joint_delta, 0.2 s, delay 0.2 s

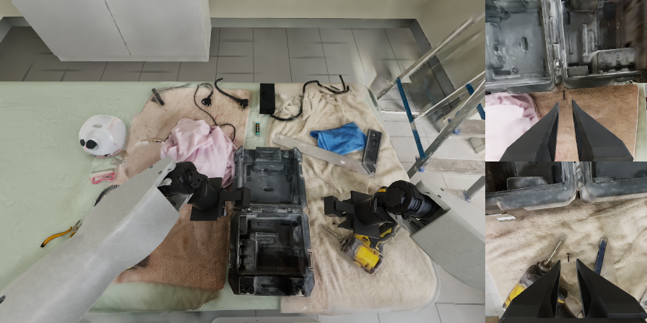R joints -20 -45 45 103 18 -44 68, 476 -159 41, 4 26 -96, 99 -13 0, 26. L joints 26 46 -47 -100 -15 30 73, 500 160 68, -2 -34 -94, -100 8 -1, 21. Camera 328 111 678, 46 -1 -89, 0 -100 1

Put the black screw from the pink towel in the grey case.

R500500500500500500500501 L487501520515521486486500
